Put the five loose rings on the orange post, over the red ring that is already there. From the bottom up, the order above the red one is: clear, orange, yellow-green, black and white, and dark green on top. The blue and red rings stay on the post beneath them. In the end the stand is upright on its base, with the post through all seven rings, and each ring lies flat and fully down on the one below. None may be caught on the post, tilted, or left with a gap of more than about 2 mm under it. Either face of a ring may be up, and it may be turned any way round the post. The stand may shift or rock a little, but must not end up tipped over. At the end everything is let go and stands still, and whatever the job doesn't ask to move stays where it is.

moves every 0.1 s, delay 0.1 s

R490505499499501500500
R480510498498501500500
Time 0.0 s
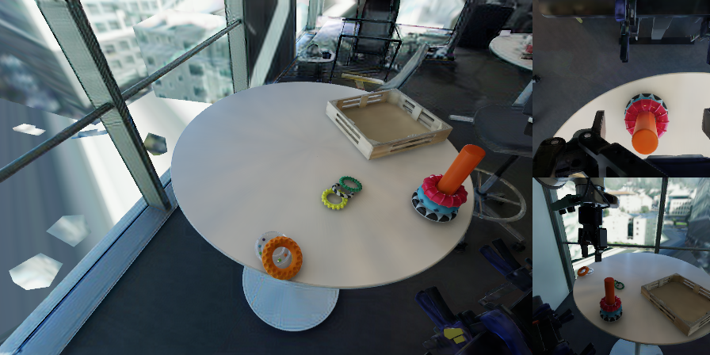C546 R616561341524596489416515448088e648453248

R459521495496502499500
R441529495494504499500
R426536496493505499500
R419541498492506499500
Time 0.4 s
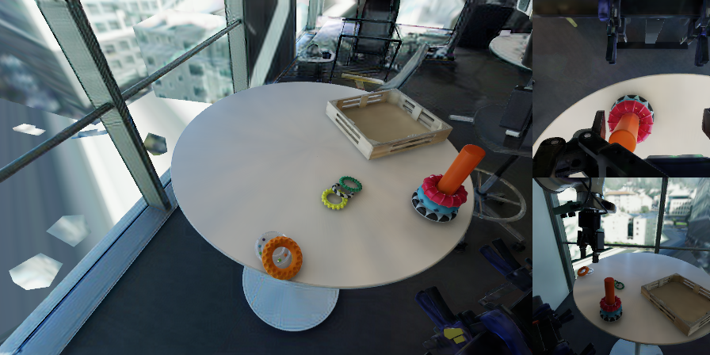C546 R606566338524596485416513448088e644453253

R417544499492506499500
R416545500491507499500
R416544500491507498500
R415543500491507498500
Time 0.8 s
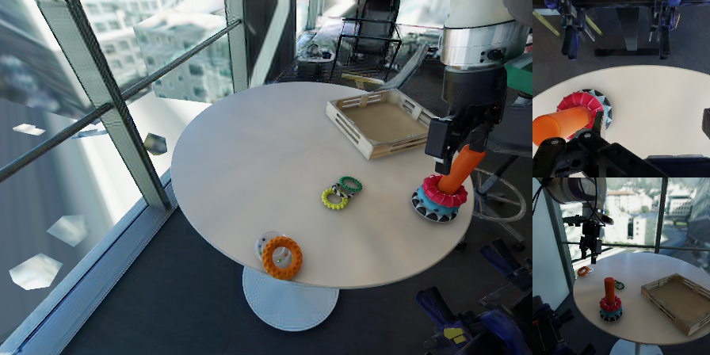C546 R582579335525594477414510450088e632456269

R415543499491507498500
R415543498490507498500
R416542497490507498500
R416541496489507498500
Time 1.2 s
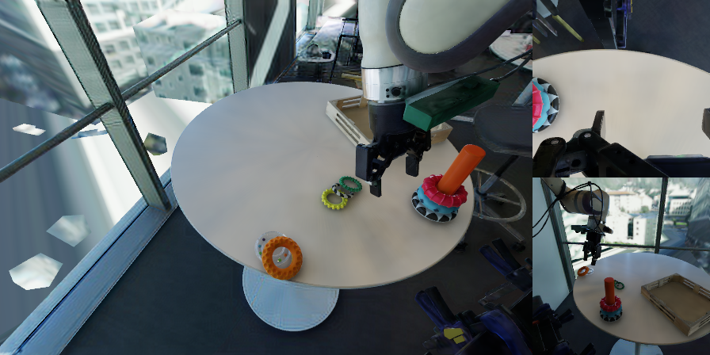C546 R558592333524592469412507453088e617465285

R416540496489507498500
R416540496489507498500
R416540496489507497500
R415541496489507497500
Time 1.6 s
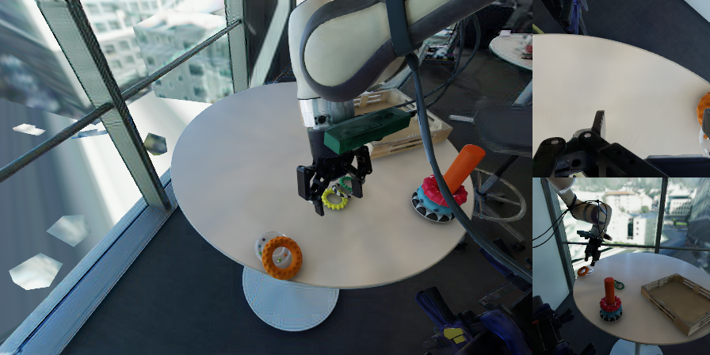C546 R535604330523589459410503456088e603481297

R419539497490507498500
R422538497490507498500
R438530499492506498500
R451523501494505498500
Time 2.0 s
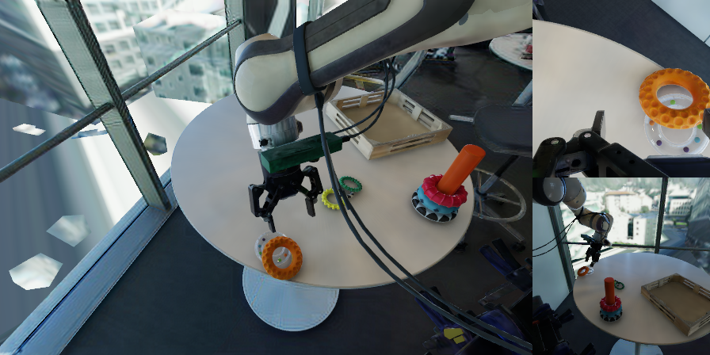C546 R513615327522584451409500459088e590503303

R468512504496504499500
R481504504497504499500
R489498504498504499500
R493494502498503499500
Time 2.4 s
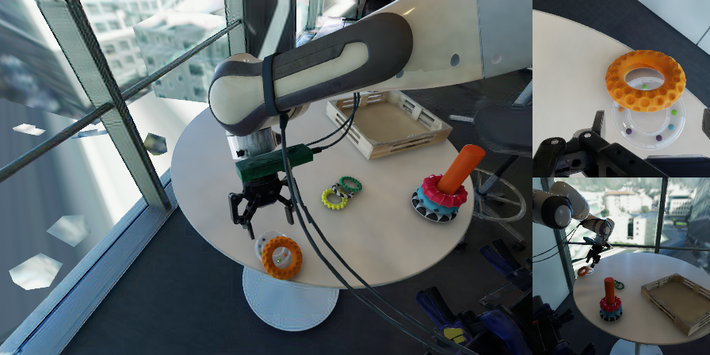C546 R505621328522583448408499461088e584520304

R495494500499503499500
R496495498499503499500
R498497498
R499499498
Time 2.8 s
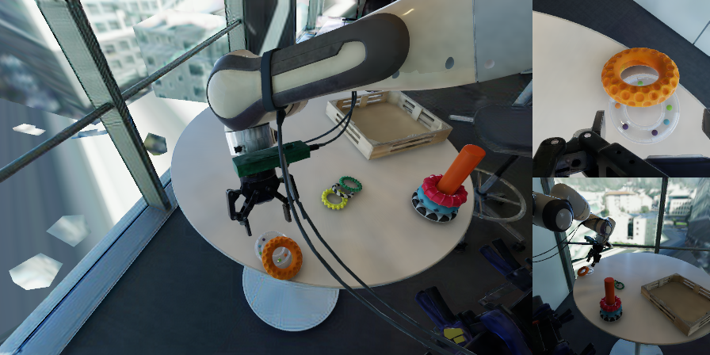C546 R503620329521582447407499462088e584522304

hold
hold
hold
hold
